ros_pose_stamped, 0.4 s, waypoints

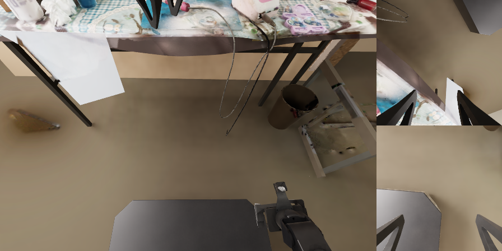R 267 -273 -334, 47 -8 -88, 9 -99 14, 99. L 569 65 113, 1 1 -100, -79 61 0, 56. Base. Camera 218 24 288, 50 -2 -86, -1 -100 2
right_pose: {position: {x: 0.2674, y: -0.2731, z: -0.3345}, orientation: {x: 0.967, y: 0.060, z: 0.239, w: 0.058}}
right_gripper: {position: 0.0993}
left_pose: {position: {x: 0.5693, y: 0.0649, z: 0.1126}, orientation: {x: -0.441, y: 0.898, z: 0.003, w: 0.005}}
left_gripper: {position: 0.0562}
base: {forward: 0.0000, left: 0.0000, turn_left: 0.000}

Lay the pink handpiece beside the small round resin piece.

right_gripper: {position: 0.0999}
left_pose: {position: {x: 0.5694, y: 0.0650, z: 0.1126}, orientation: {x: -0.441, y: 0.897, z: 0.003, w: 0.005}}
left_gripper: {position: 0.0572}
base: {forward: 0.0193, left: -0.0036, turn_left: 0.000}
